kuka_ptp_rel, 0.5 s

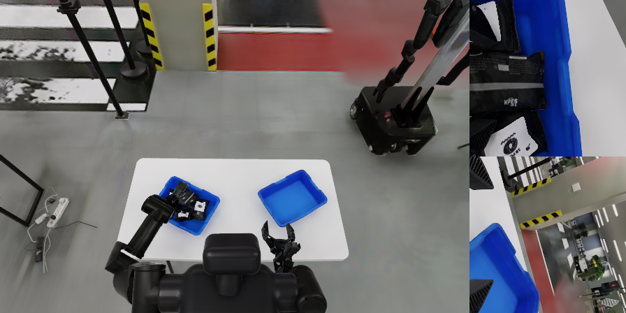R joints 40 0 1 -119 -17 -10 4, 373 -216 183, 99 4 -13, 0 -96 -29, 103. L joints -25 36 -30 -94 24 63 -13, 523 256 42, 48 -17 -86, -50 -86 -11, 92. Camera -120 -17 1431, 57 0 -82, 1 -100 0

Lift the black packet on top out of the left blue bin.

L: PTP_REL {A1 -0.42, A2 -0.44, A3 -0.49, A4 1.36, A5 -0.47, A6 -0.88, A7 -0.30}
L: GRIP(90.9)
